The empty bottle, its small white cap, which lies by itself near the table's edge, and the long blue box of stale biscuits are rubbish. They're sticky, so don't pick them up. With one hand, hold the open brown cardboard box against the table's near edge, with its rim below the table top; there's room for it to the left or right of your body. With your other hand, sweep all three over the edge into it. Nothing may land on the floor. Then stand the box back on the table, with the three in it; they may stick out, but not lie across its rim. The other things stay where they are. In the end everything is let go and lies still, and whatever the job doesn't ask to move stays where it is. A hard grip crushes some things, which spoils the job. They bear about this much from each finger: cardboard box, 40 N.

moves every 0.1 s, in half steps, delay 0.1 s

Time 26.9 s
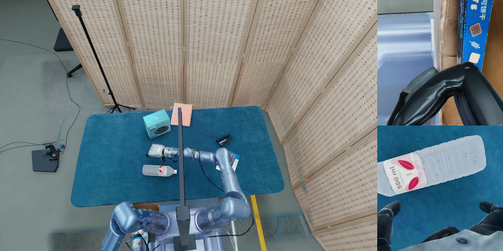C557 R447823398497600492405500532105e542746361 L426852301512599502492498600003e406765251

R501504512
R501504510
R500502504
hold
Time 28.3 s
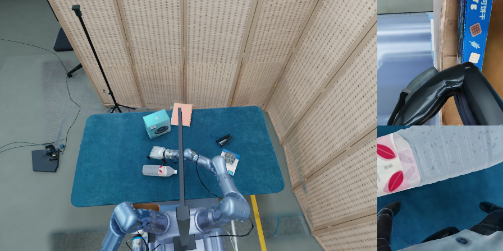C557 R447837400497600491405500533105e538759356 L426852301512599503492498600003e406765251

R508504446500518500500
R511500441500524500500
R509504440500522500500
R502502448500522500500
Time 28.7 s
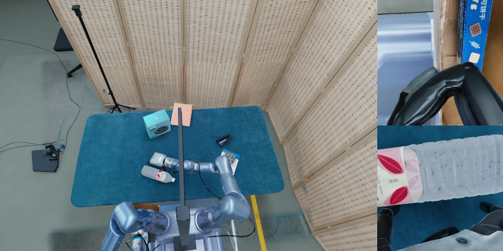C557 R447838389495599491410499545105e542759356 L426852301512599503492498600003e406765251

R487502457500514500500e474496500
R473502456500506500500e460492501
R461500457
R454502450
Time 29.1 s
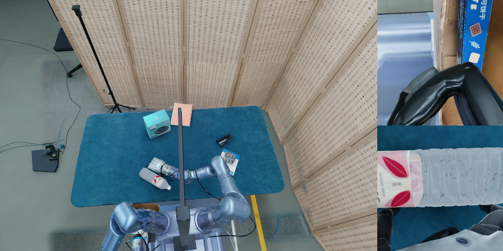C557 R444838380494599492415499553105e538759356 L426852301512599503492498600003e406765251

R467502463
R472500474498490500500
R471500480500486498500e474482502
R470500476500484500500e472482502
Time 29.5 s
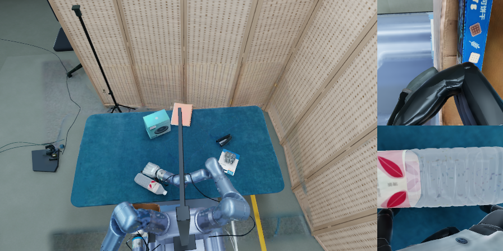C557 R437838372494599491413500549105e531759354 L426852301512599503492498600003e406765251

R481500484502488498500
R489500493502490498500
R489500491500490500500
R489500491500490500500
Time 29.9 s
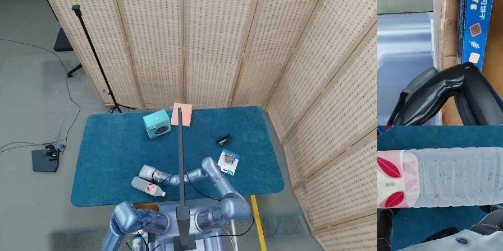C557 R432838369496599491409500541105e527757355 L426852301512599503492498600003e406765251

R489500489500490500500
R489500489500492500500
R489500489500492500500e488490501
R489500489500492500500e488488501
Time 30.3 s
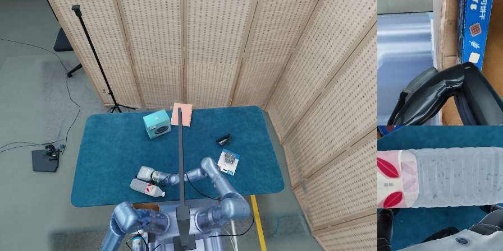C557 R430838367496599490406500535105e526756354 L426852301512599503492498600003e406765251

R496500496502494498500
hold
hold
hold
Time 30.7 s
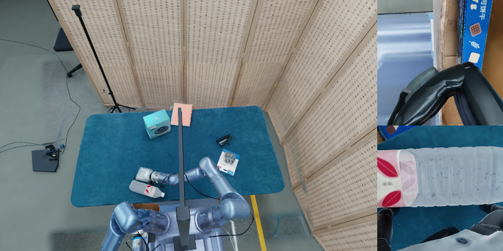C557 R429838365497599491405500532105e525755354 L426852301512599503492498600003e406766251

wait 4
R495500484496504502500 L504500500
R491500467494510504500 L510500501
R485502459492504503500 L514500501
R483502457494498502500 L518500501
R479500464496488502500e480492496 L516500499
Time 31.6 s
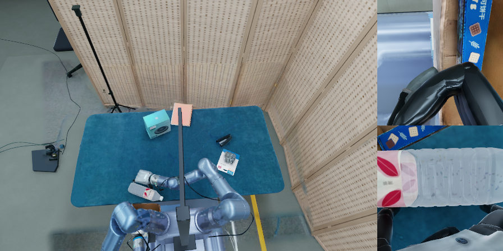C557 R427838360495599487407500536105e523756353 L427852301512599503492498600003e407766251

R475500464498478500500e482490497 L516500499
R480502468504470498500 L510500499
R478500468500470500500 L504500500
R481502462498470500500
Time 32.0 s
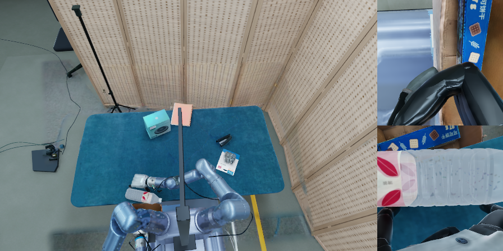C557 R423838353497599485402500520105e520755352 L429852302512599503492498600003e409767251

R483502465500472500500
R487502463500476500500
R489500461498478500500
R495494463498484500500
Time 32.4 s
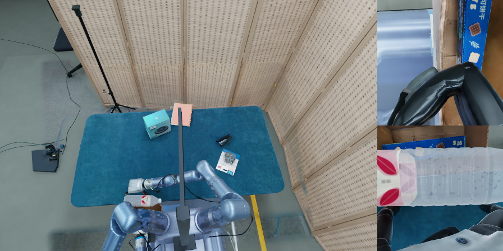C557 R419838345500599485400500501105e520758351 L429852302512599503492498600003e409767251

R499488468500492500500
R499470484
R500458502
R501460512
